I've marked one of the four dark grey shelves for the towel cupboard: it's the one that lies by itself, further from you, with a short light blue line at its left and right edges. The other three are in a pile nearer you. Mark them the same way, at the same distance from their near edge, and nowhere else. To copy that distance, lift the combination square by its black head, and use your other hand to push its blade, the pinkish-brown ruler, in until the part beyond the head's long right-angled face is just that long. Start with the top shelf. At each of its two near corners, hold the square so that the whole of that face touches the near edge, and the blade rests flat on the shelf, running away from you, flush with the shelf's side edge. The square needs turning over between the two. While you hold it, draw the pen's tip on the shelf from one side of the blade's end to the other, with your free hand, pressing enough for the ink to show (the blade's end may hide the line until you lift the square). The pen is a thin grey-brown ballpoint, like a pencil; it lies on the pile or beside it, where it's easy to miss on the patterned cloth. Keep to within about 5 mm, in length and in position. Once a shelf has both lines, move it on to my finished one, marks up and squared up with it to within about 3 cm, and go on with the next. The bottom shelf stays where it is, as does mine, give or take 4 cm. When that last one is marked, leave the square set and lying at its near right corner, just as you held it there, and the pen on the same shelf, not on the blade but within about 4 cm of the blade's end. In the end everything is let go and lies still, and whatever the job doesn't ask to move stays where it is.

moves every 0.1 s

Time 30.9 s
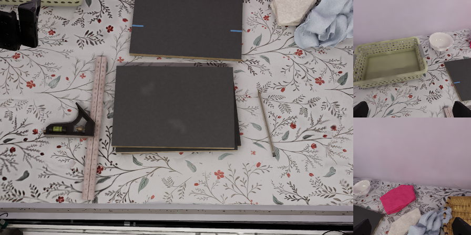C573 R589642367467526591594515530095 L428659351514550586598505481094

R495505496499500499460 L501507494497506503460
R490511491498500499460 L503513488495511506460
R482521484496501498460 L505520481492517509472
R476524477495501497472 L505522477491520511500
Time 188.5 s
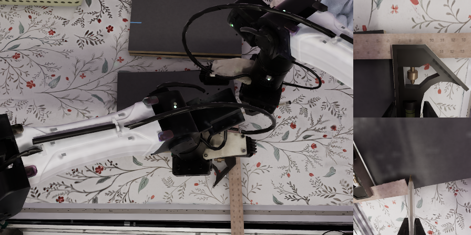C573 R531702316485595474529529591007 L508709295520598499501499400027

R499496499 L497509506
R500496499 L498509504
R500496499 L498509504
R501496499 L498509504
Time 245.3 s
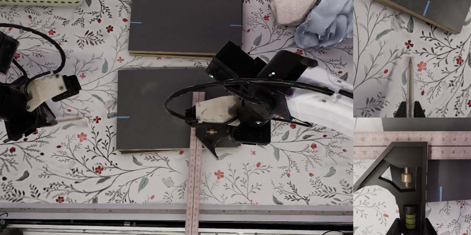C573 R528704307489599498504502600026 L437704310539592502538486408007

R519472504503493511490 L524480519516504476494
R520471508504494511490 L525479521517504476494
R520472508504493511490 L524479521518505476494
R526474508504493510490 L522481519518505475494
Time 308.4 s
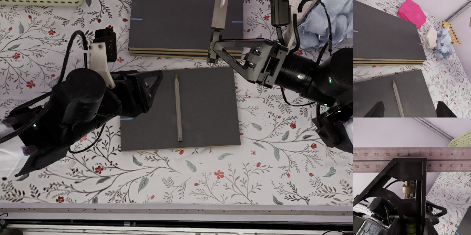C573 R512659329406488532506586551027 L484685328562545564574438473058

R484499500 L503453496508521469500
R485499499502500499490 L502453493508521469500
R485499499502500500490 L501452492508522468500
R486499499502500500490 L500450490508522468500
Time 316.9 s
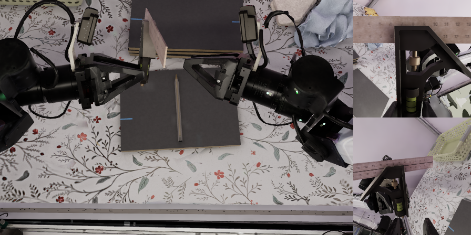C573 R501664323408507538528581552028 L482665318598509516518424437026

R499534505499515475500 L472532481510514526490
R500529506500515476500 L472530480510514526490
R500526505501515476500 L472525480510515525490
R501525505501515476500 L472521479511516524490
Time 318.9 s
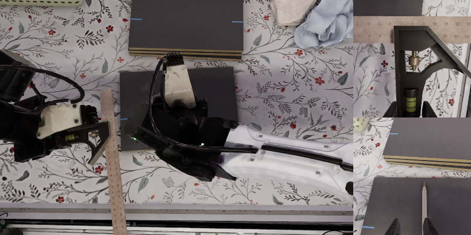C573 R493698322484567572599509513028 L446694300540592507515501401026

R515526501501507488500 L475516474495506515490
R514522501501506491500 L478514475494505513490
R511521501501505493500 L479513476494504511490
R510521500501504494500 L480512476494503511490
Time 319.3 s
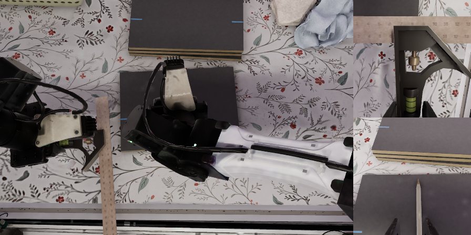C573 R495702322489568573599505510028 L444697298532594509511506401026

R509520500501503494500 L481511476493503510490
R508521500501503494500 L481510476493503510490
R508521500502503494500 L482510477492503510490
R509520500501503494500 L483510477492502508490
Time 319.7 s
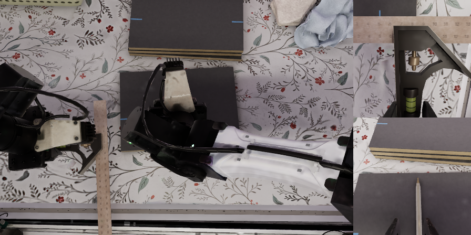C573 R495704323490568573599505510028 L442697297528595511509509401026

R509517499501503495500 L484509477491502507490
R509514499501503495500 L485508478491501506490
R509514500501503495500 L487507479491501506490
R509514499501503495500 L487507479490501505490
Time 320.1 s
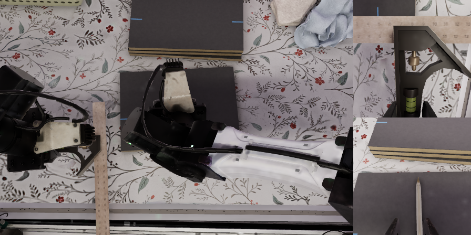C573 R495705323490568573599505509028 L441698297526596511508509401026

R509514499501503495500 L487507479490501505490
R509513499501502495500 L488507480490500505490
R507510499501501496500 L490505483491500504490
R506506499500501497500 L493503487493500503490
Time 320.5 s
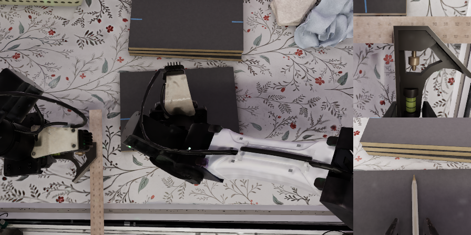C573 R496707323494567574600501508028 L439699294523597506507505400026

R504503500 L495502490495500501490
R502502500 L498501494497500500490
R502501499 L500500496
L501500499
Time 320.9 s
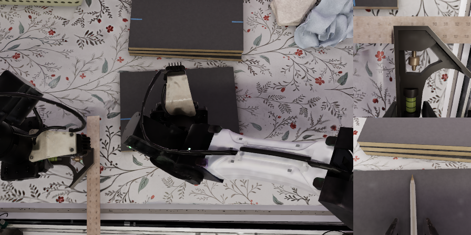C573 R496708323494567574600501507028 L438699292522598503507501400026

R502501499 L502499500
hold
hold
hold
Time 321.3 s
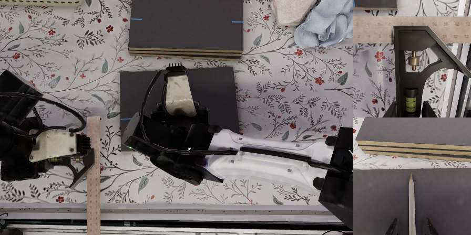C573 R497708322495567574600500507028 L438699291522597503507501400026

hold
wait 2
R500505501500500500495
R500509502500500500495
R500512502
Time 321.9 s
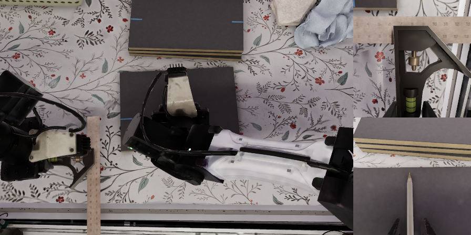C573 R498709322496568573600499507024 L438699291522597503507501400026

R499512504
R498511504
R497509505
R496509505
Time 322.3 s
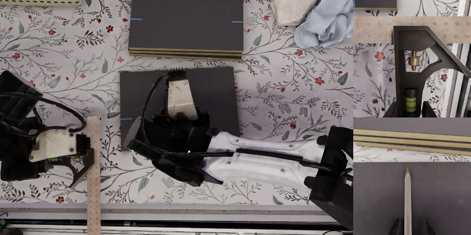C573 R498713322496568573600498507024 L438699291522597503507501400026

R497508505
R497506504
R497503504
R497501504
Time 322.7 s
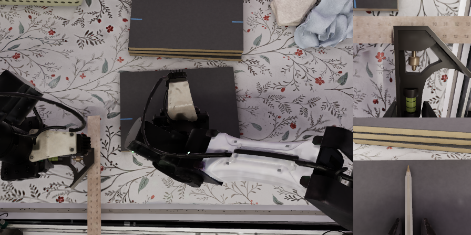C573 R498714322496568573600499507024 L439699292522597503507502400026

R498501504
R498501504
R498501504
R498501503
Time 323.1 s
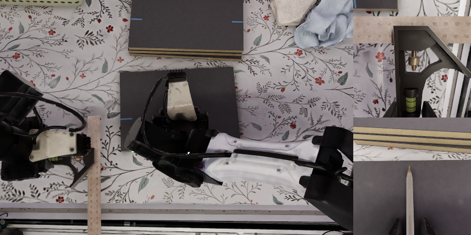C573 R497714322495567574600500507024 L439699292522597503507502400026

R498501502
R499501501
hold
hold
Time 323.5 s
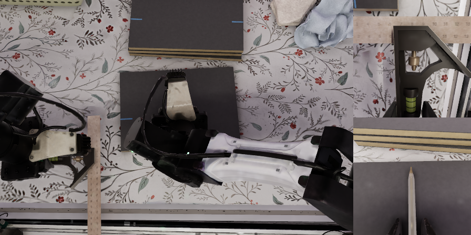C573 R497714323495567574600500507024 L439699292522597503507502400026

hold
R500501500500500500476
R500501500500500500476
R501501500500500500489
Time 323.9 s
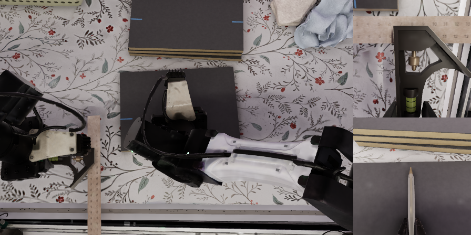C573 R497714323494567574600501507007 L439699292522597503507502400026

R501501500499500499494
R501501500499500499494
R501501500499500499494
R501490499 L508501500
R501478499 L517501501
R504467500498498499494 L531501501500500499490
R506457501497496499494 L542501503
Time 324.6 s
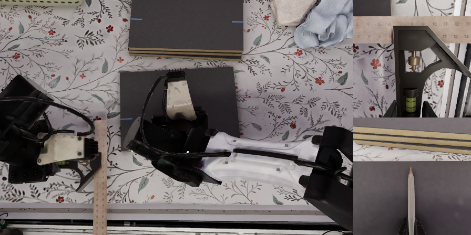C573 R498714322496568573600497508007 L443701290522598501504500400026

R504457502498496501494 L536497508502498498490
R504457502496491503494 L539494511504497497490
R506462500493486503494 L541494512504496497490
R507470498493486502494 L538495511504497498490
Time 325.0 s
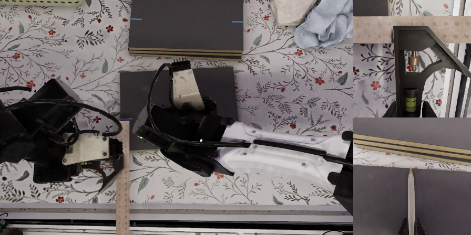C573 R502707324493572569599495514007 L454701290523597500504499400026

R509474498491483501494 L544496510504498498490
R508477497491481501494 L545496510504497498490
R506481494491482501494 L541495511504497498490
R508479495491481501494 L545495511504497497490
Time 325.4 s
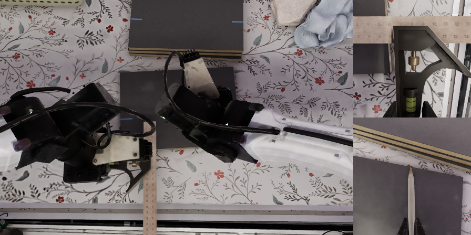C573 R507705324487579560596494528007 L465701290524597500503499400026

R506477495490480501494 L545495511505497497490
R506479494491481501494 L541496510505497497490
R508478494491481501494 L545496510505498497490
R509479493490479501494 L547495510505498497490
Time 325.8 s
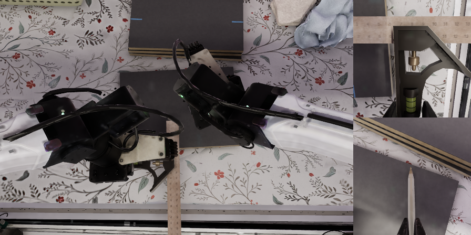C573 R511703325481585549590495542007 L477701291525597501503500400026

R508481491491481501494 L543495511505497497490
R509480492491480501494 L545495509504498497490
R509479491490479501494 L545495508504498497490
R506479491491481502494 L541495509504498498490
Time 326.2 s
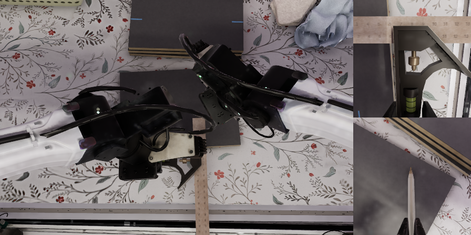C573 R517704324479591535583497556007 L489701292527596502503501400026

R508475493491480502494 L543496508504498498490
R507471495491478503494 L543496506504498498490
R501468496494481505494 L534496506504498499490
R504467497492480505494 L533498506504498499490
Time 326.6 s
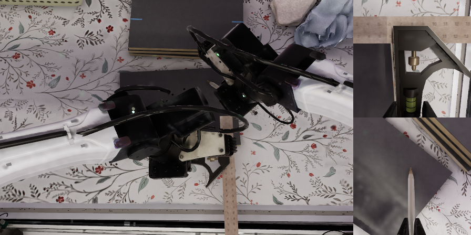C573 R523703325478595522573502568007 L501702293529596503502502400026

R506470494491477503494 L530500506504498500490
R510469494488475503494 L525506508503497501490
R513473494487473502494 L520511508502497502490
R517481490484473499494 L508516508502497504490
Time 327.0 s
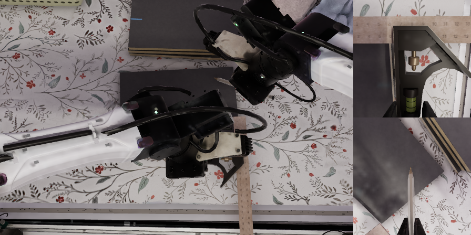C573 R528696327475597509559508580007 L507705294528596502503501400026

R518487486482472498494 L503518510502497505490
R518488484481471497494 L501514510502497504490
R519486483481471498494 L502510510502497503490
R515492482484475499494 L502507511503497502490
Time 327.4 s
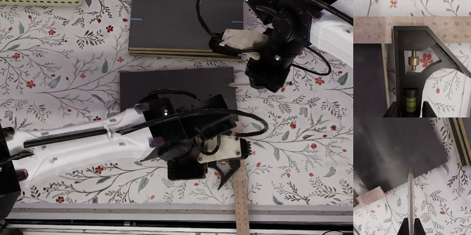C573 R534696328482598489540518590007 L506711293523597500503500400026

R511498480486479500494 L503504510503497502490
R505499480489485501494 L503502510503497501490
R498498485492490503494 L503501510503497501490
R493496490496494504494 L503501510503498501490
